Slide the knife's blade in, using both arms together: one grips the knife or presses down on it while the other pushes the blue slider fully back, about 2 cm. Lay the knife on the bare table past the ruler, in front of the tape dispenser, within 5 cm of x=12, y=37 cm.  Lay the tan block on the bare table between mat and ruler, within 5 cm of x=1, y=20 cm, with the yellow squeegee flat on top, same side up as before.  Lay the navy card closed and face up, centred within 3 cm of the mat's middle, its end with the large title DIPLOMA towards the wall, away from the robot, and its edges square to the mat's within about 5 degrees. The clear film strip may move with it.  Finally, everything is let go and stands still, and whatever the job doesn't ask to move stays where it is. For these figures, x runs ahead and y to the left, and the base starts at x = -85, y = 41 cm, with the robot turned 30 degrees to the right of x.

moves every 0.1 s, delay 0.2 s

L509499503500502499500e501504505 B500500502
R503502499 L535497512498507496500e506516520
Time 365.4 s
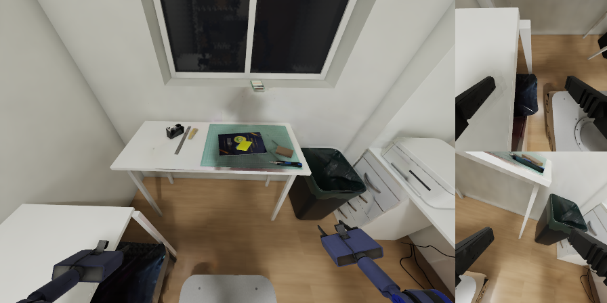C543 R612669318501551586596474514083e629631169 L395672298499578563600502498082e390629166 E500543

R503502499 L564491520497515494500e511528539
R502501499 L586482523497522493500e515533554
R502502499 L597471520498528493500e517534565
R502502500 L595464512500532496500e517529569
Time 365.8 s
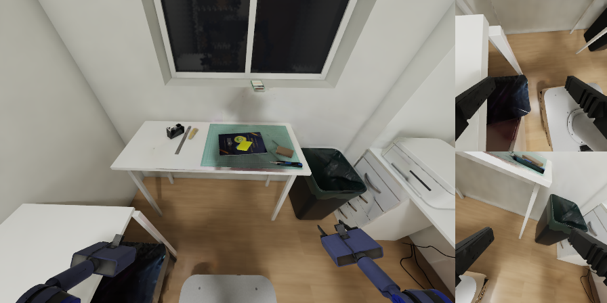C543 R612668318501551586596474514083e629631169 L414670302514580558598497481082e393636176 E500543

L582464504502531499500e516521565
L561469500503526501500e514514554
L535480499502516501500e509507536
L514491501501506500500e504503516
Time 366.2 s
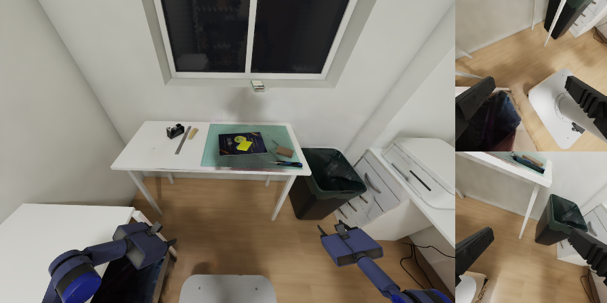C543 R612668318501551586596474514083e629631169 L450657304541580545580493440082e399646201 E500543

L504498502
L502500501
L503500501
L502500501
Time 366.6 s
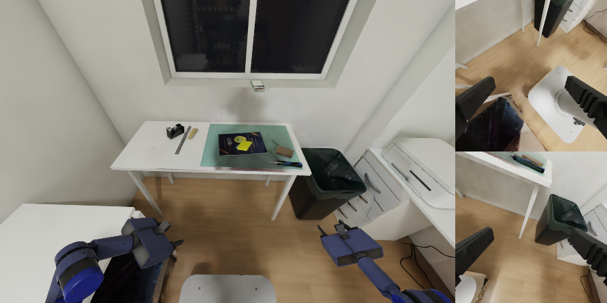C543 R612669318501551586596474514083e629631169 L456653304544580541573494432082e400648208 E500543

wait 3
R492499502499498501500e502502504
R469496509497492504500e507508517
R441490514495484507500e514515534
R420483512494477509500e520517547
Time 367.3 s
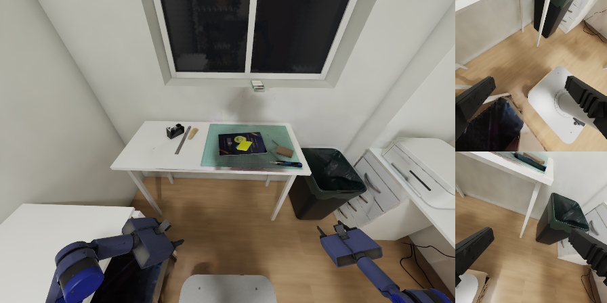C543 R609669318498553585596476517083e630632172 L456653304545579541573494432082e401648209 E500543

R407477501492470508500e523516557
R406472486493464505500e524512562
R418471471494463502500e524506561
R437474464495466500500e521501554
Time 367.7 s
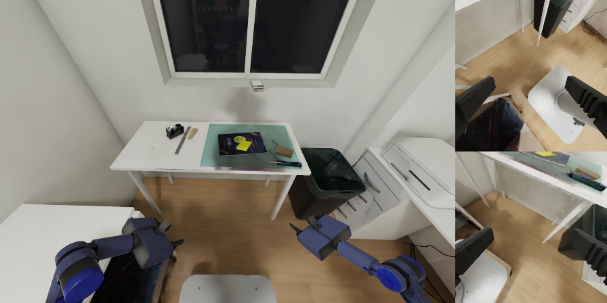C543 R574662320461560570583490555083e638638191 L456653304545579541573494432082e401648209 E500543

R457480465497471499500e516498543
R478489476498483499500e510498525
R493496492499494500500e504499510
hold
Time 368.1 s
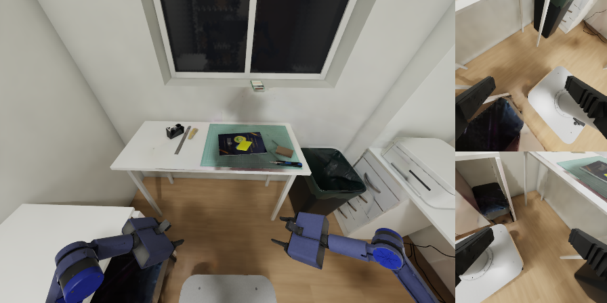C543 R550652306435563542550495586083e646639211 L456653304545579541573494432082e401648209 E500543

hold
hold
hold
B505498500
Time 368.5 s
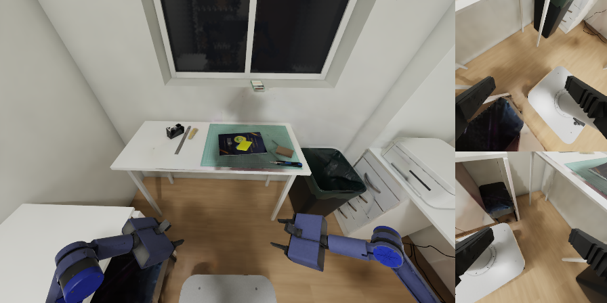C543 R548652304433564539547496588083e647639213 L456653304545579541573494432082e401648209 E500543

B509495500
B513493500
B516491500
B516490500
B517490500
B517490500
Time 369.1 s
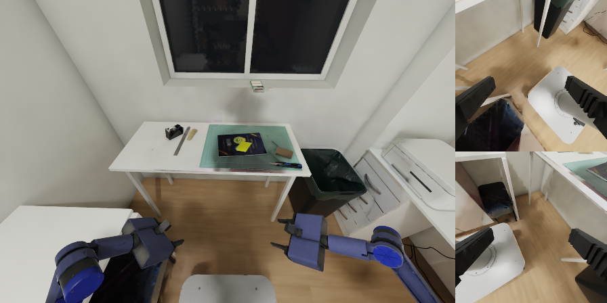C544 R546655302433564539547496588083e645642211 L454655302545579541573494432082e398651207 E500543

B517490500
B517490500
B516490500
B516490500
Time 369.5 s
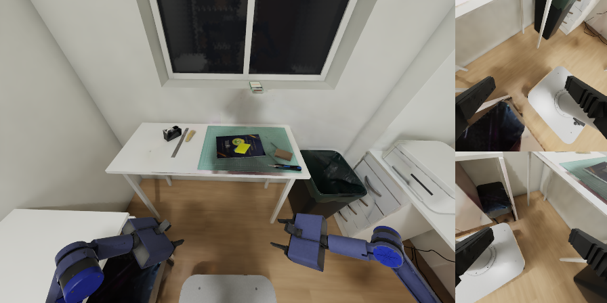C542 R545650304434564539548496588083e643637212 L453651305545579541572494431082e396646210 E500543

B516490500
B517490500
B517490500
B517490500
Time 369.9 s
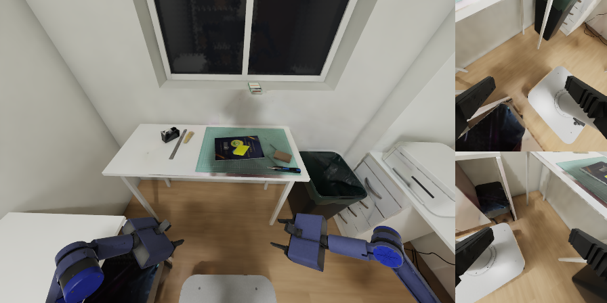C544 R542654303434564540548496587083e639642210 L450655304545579541572494431082e393651210 E500543

B517490500
B516490500
B516490500
B516490500
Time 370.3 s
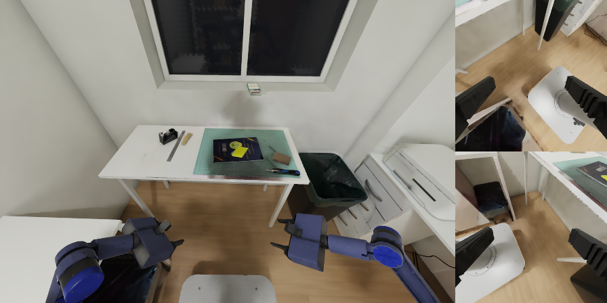C544 R545653302433564539547496588083e644640211 L453654301545579541573494432082e398649206 E500543

B517490500
B517490500
B517490500
B517490500
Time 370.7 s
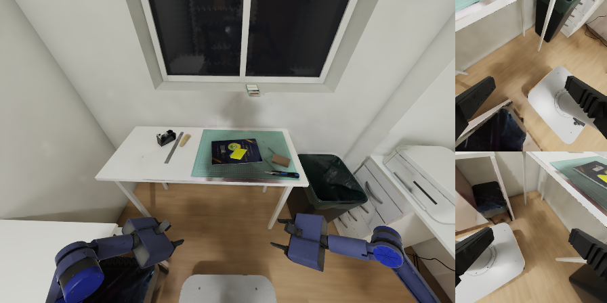C544 R545653305433564538546496589083e645640215 L453654303544579542574494433082e398649208 E500543

B516490500
B516490500
B516490500
B517490500
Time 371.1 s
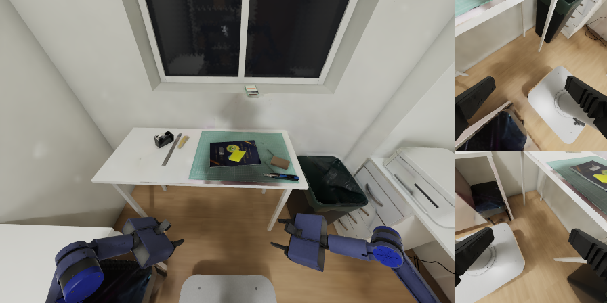C545 R541656302433564539547496588083e640644211 L449657301545579541573494432082e394652206 E500543

B517490500
B517490500
B517490500
B517490500
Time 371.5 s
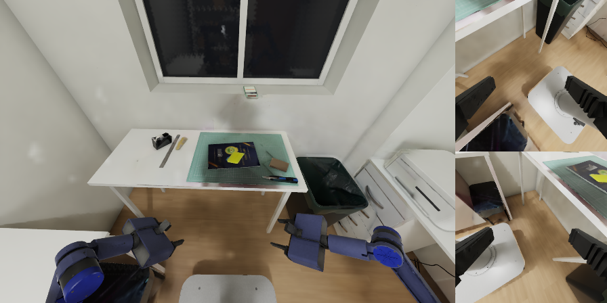C544 R544653302433564538546496588083e644640212 L452653301544579542574494433082e397649206 E500543

B516490500
B516490500
B516490500
B517491500
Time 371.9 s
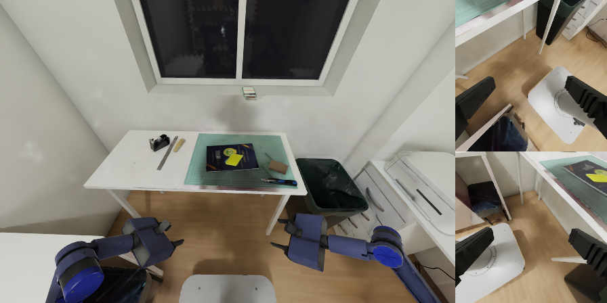C544 R544653303433564539547496588083e643640212 L452654302545579541573494432082e397649207 E500543

B517491500
B517490500
B517490500
B516490500
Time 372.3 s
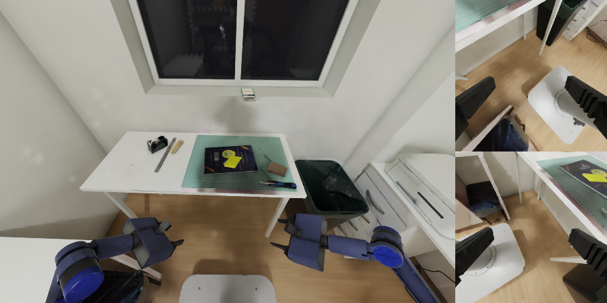C544 R543651304433564538546496589083e643639214 L451652303544579542574494433082e396648207 E500543

B516490500
B516490500
B517490500
B517490500
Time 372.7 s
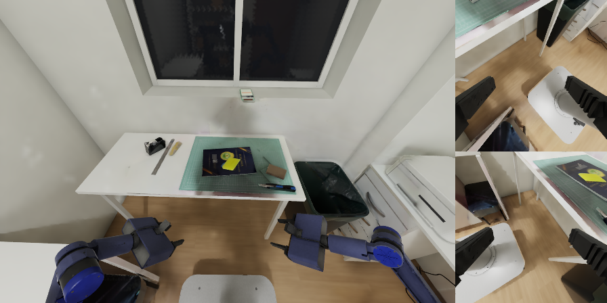C544 R544654304433564538546496588083e644641213 L452655303544579542574494432082e397650207 E500543

B517490500
B517490500
B517490500
B516490500
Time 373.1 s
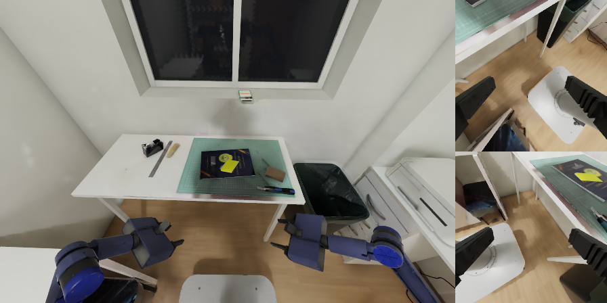C543 R543653305433564539547496588083e642641213 L451654304545579541573494432082e396650209 E500543

B516490500
B516490500
B517490500
B517490500
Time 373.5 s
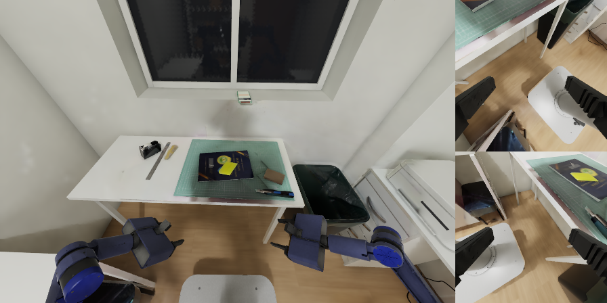C544 R545655303433564538546496588083e645642213 L453655302544579542574494433082e398651207 E500543

B517490500
B517490500
B517490500
B516490500
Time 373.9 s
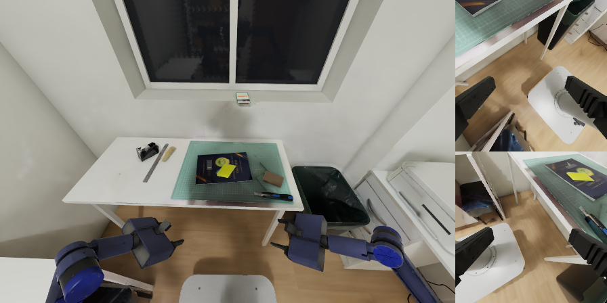C544 R544653304433564538547496588083e644640214 L452654303544579542574494432082e397649208 E500543

B516490500
B516490500
B517490500
B517490500
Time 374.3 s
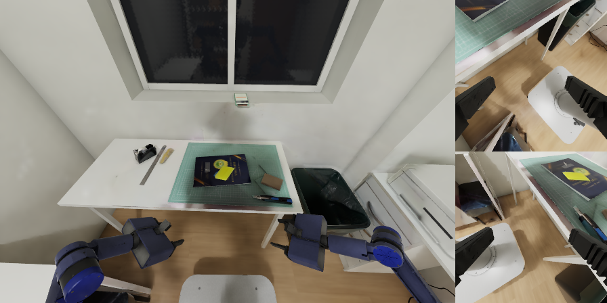C543 R545653305433564538547496588083e644640214 L453654304544579542574494432082e398649208 E500543

B517490500
B517490500
B516490500
B516490500
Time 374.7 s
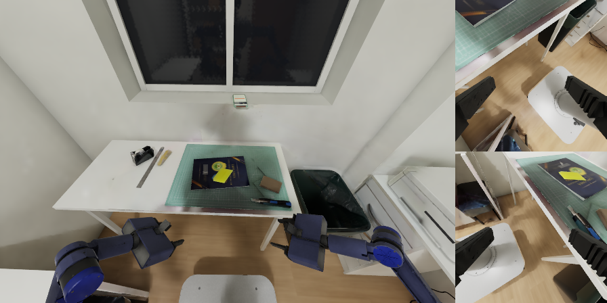C544 R546653303433564538547496588083e645640212 L453654302544579542573494432082e398649206 E500543

B516490500
B517490500
B517490500
B517490500
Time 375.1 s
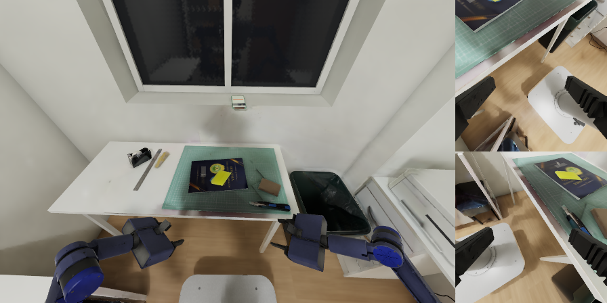C544 R542653303433564538547496588083e641640212 L450654302544579542573494432082e395649207 E500543

B517490500
B517490500
B516490500
B516490500
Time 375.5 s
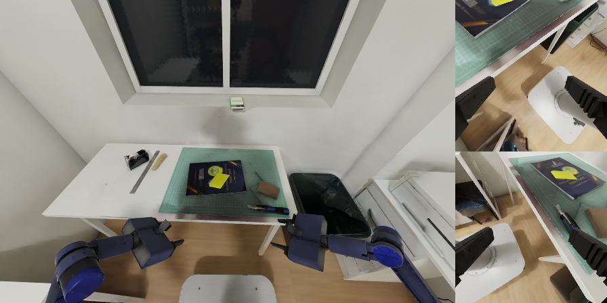C544 R545655302433564539548496588083e643642209 L453656302545579541573494431082e396651207 E500543

B516490500
B517490500
B517490500
B517490500
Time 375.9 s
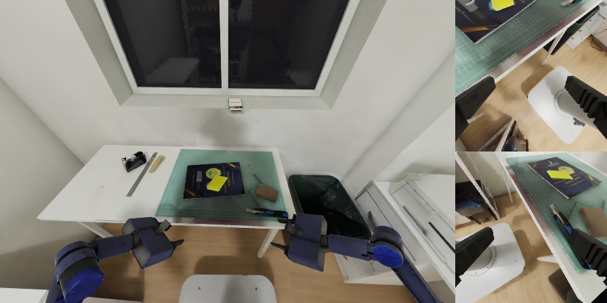C544 R546655302433564538546496589083e646642212 L454656301544579542574494433082e399651205 E500543

B517490500
B516490500
B516490500
B516490500
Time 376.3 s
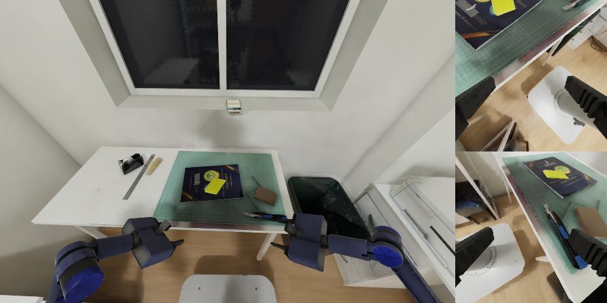C544 R544651306433564538546496588083e643638215 L451651305544579542574494433082e397647209 E500543

B517490500
B517490500
B517490500
B517490500
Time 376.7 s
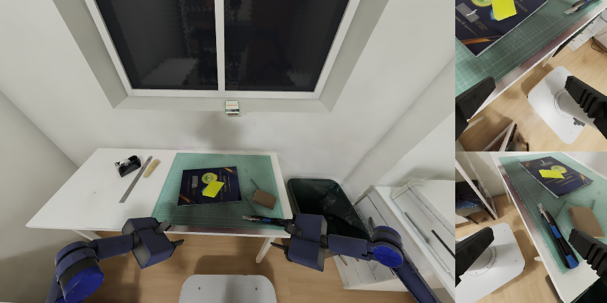C544 R542656301433564539547496588083e641643210 L450656301545579541573494432082e394652206 E500543

B517491500
B517491500
B516490500
B516490500
